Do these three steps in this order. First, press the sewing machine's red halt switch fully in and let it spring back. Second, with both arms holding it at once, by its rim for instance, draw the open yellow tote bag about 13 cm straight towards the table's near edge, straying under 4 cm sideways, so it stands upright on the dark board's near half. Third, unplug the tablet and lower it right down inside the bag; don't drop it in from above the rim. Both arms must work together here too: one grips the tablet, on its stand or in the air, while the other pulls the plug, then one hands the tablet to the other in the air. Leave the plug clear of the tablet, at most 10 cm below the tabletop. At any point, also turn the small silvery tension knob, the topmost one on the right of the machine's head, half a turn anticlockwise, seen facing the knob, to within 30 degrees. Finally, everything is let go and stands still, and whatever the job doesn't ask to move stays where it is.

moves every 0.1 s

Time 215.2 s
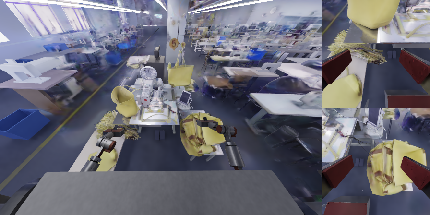C546 R602695392498568574600503499084e608655255 L393703376499566576600502499084e388658237 E500547

R500498500500500500476 L500498500500500500460 B500500502
R500495502500500500476 L497498500500500500460
R499496502501500500490 L496499500500500500460
R500497502 L496500499500500501460
L497501499500500501464
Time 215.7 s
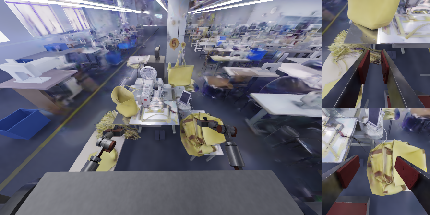C546 R602695392498568574600503500062e608655255 L393702376499565576600502499010e388658237 E500547

R499498501 L497501500499500500482
R499499501 L497501500
L497501500
L498501499
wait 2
L502500500e502500500
L510501501501500499500e503500500
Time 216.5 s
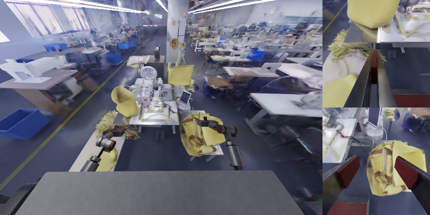C546 R602694393499567574600503500062e608655255 L394702376499566575600502499000e388658237 E500547

L521502501501500497500e502500501
L533503501501500496500e503501503
L542503501501500495500e504501504
L551502500501501494500e505501504
L559501498502501493500e506501504
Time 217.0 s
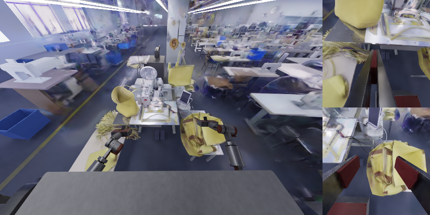C546 R602694393499567574600503500062e608655255 L415703377506564577600492499000e390658238 E500547

L566499495502502492500e507501504
L570497492502503491500e507501504
L576495488503503490500e508501504
L579492483503504489500e508501504
L578490479503504489500e508501504
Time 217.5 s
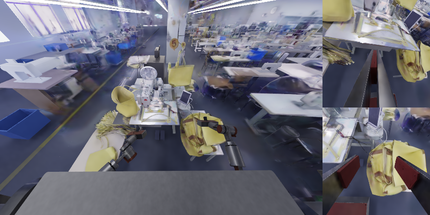C546 R602694393499567574600503500062e608655255 L455700371522557579596472494000e394659241 E500547

L579488475503505489500e509501504
L577487471503506489500e509501503
L571486469502506488500e508500503
L565485467501507489500e508500502
L558486467501506490500e508500502
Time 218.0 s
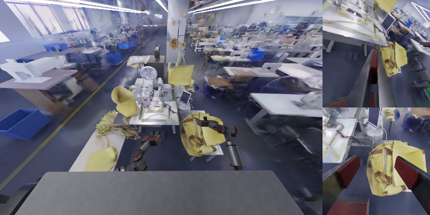C546 R602694393499567574600503500062e608655255 L493693355541547578586452483000e399659243 E500547

L550487470501505491500e507500502
L540490474501505493500e506500502
L527492481500504495500e504500501
L515495489500502498500e502500500
L505498496e501500500
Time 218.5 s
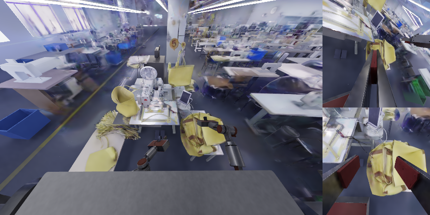C546 R602694393499567574600503500062e608655256 L509689345551542575580444477000e401659243 E500547

hold
hold
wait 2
R482496504499497502500e497499508
R435483513497487505500e492495526
R378465517496474508500e485489548
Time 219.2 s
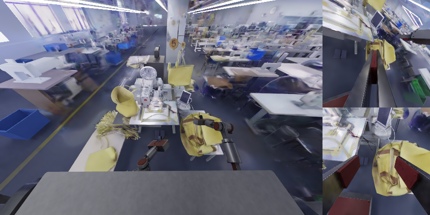C546 R590692394490569572600506508062e607654260 L509689345551542575580444477000e401659243 E500547

R339446507495462508500e479481564
R400464500497475504500e486486542
R401458485497472501500e485480546
R368445458494456497500e480467564
R372437441496450493500e477456571
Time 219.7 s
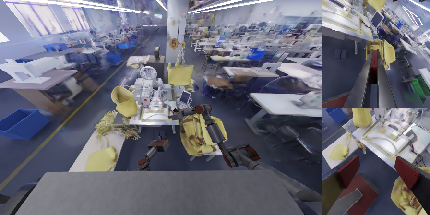C546 R515665384445575537568514572062e597642291 L509689344550542575580444478000e401659243 E500547

R413454436497456489500e481456560
R449468446498466488500e485461545
R476482468499480492500e490475527
R492492490500493497500e497490510
R499499498
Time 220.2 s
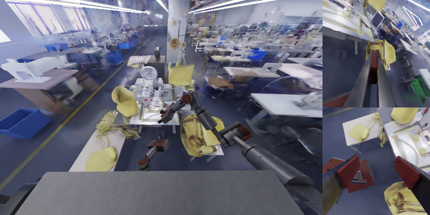C546 R496653365445583511534510593062e591628308 L509689344551542575580444478000e401659243 E500547

hold
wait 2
B505498504
B510497508
B515496512
B518494514
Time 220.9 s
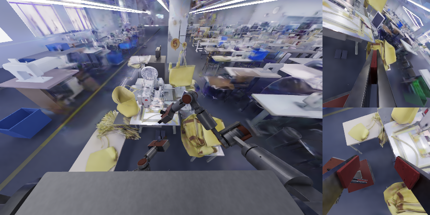C546 R496654364445583511534510594062e592628307 L510689343550542575580444478000e402659242 E500547

B519493515
B519493516
B519493516
B519493517
B519493517
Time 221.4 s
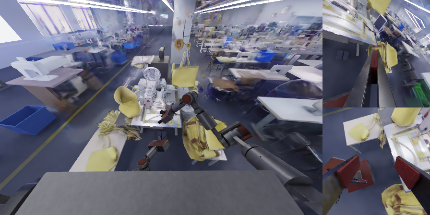C546 R498655363445583511533510594062e594629307 L512690343550542576580444479000e405660240 E500547

B519493517
B519493516
B519493516
B519493516
B519493516
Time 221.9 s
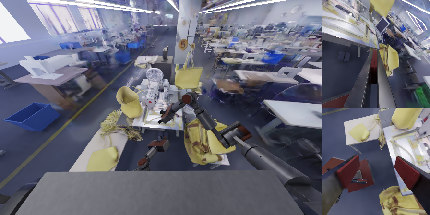C546 R497655368445583511534510594062e592630312 L510690348550542576580444478000e403661246 E500547

B519493517
B518493517
B518493517
B518493517
B519493516
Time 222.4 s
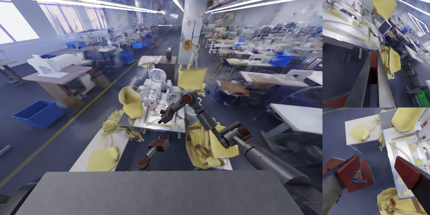C545 R496653364445583511533510594062e592627308 L510688344550542576580444478000e403658241 E500547

B519493516
B519493516
B519493516
B519493517
B519493517
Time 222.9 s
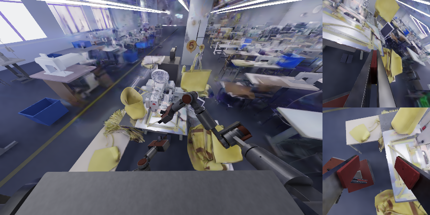C545 R493653365445583511535510593062e587627307 L506688344551542575580444477000e397658243 E500547

B519493517
B519493516
B519492516
B519492516
B518492516
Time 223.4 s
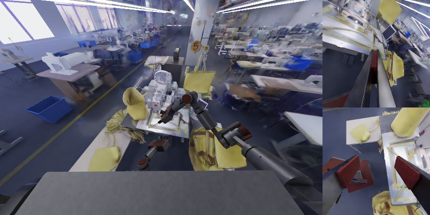C546 R498653364445583511534510594062e594627308 L512688344550542575580444478000e404658242 E500547

B518493517
B518493517
B519493517
B519493517
B519493516
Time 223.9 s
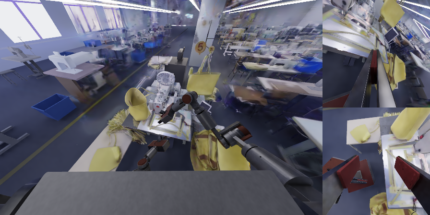C545 R496654365445583511534510594062e591628308 L510689344550542575580444478000e402659243 E500547

B519493516
B519493516
B519493516
B518493516
B518493517
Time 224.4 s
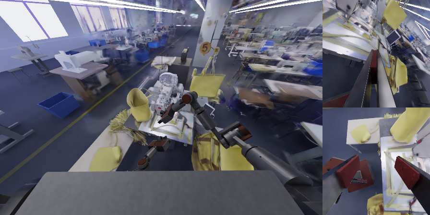C546 R498656360445583510532510594062e595631305 L512691340549542576580444479000e406662236 E500547

B518493517
B518493516
B519493516
B519493516
B519493517
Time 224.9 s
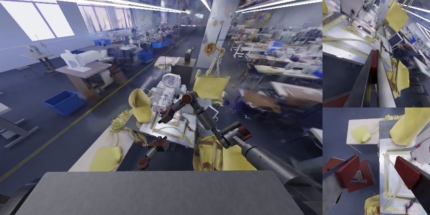C545 R497650366445583511534510594062e592625309 L511685345550542575580444478000e403656244 E500547

B519492517
B518492517
B518493517
B518493516
B518493516
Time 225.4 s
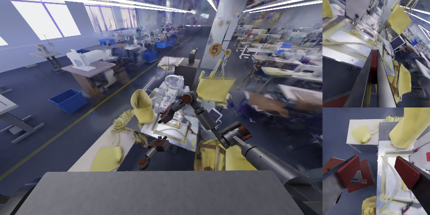C545 R496653364445583511533510594062e591627308 L509688343550542576580444478000e402658241 E500547

B519493516
B519493516
B519493516
B519494517
B519494517
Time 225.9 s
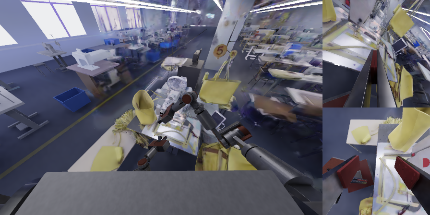C545 R497651359445583511534510594062e592625303 L510686339550542575580444478000e402656238 E500547

B519494517
B519494516
B519495516
B519495516
B519495516
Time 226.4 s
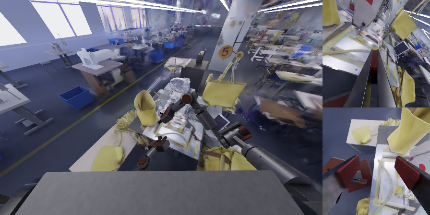C546 R498655361445583511534510594062e593629305 L511690341550542576580444478000e404660239 E500547

B519495517
B520495517
B520496517
B520496517
B520496516
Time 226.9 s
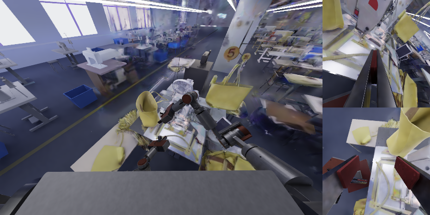C546 R496650362445583511534510594062e591625306 L509686342550542576580444478000e402656240 E500547

B519495516
B519495516
B519495516
B520495517
B520495517
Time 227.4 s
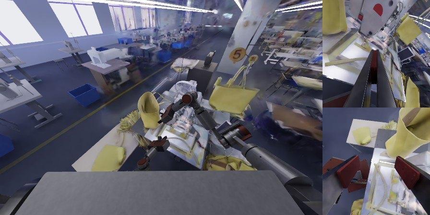C545 R496654360445583511535510593062e591628303 L509689339551542575580444477000e401659239 E500547

B520495517
B520495517
B520496516
B519496516
B519496516
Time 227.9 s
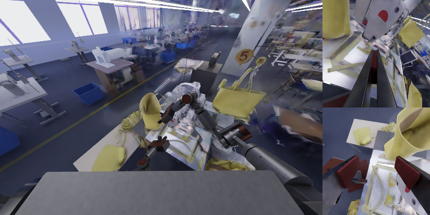C545 R496653364445583511534510594062e591627308 L509688344550542575580444478000e402658242 E500547

B519495516
B520495516
B520495517
B520495517
B520495517
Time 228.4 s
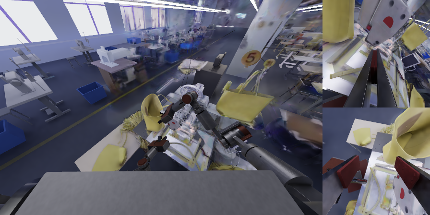C545 R497651367445583511534510594062e593626311 L511686347550542576580444478000e403657245 E500547

B520495516
B519495516
B519495516
B519495516
B520495516
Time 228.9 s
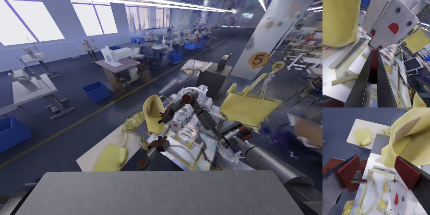C545 R497654367445583511534510593062e592628310 L511689346551542575580444477000e403659245 E500547

B520495516
B520495517
B520495517
B520495517
B520495516
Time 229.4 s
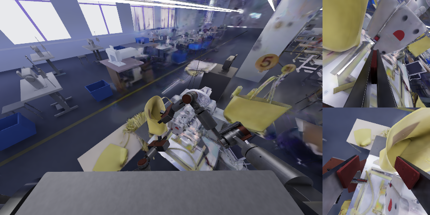C546 R497656362445583512535510593062e592630304 L510691341551542575580444477000e402661241 E500547

B520495516
B515497512
B510498508
B505500505
hold
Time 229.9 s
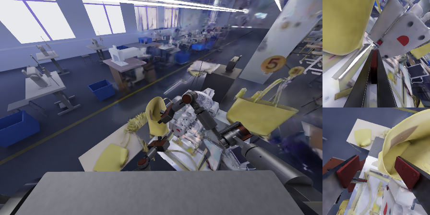C545 R499655365445583511534510593062e594630308 L513691344551542575580444478000e405661243 E500547

hold
hold
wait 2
L504503505e504500503
L512509518501499500500e516498511
L522516531502498500500e528496521
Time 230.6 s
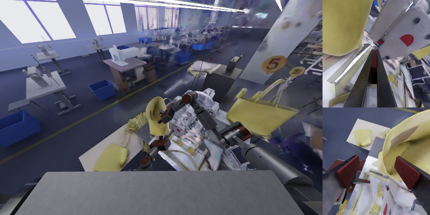C545 R499655365445583511534510593062e594630308 L516694348550542576580444478000e409660246 E500547

L529519537e536493529
L531519534e537490530
L528516526500501500500e532490525
L520510516499502500500e521492516
L509503506e509496507
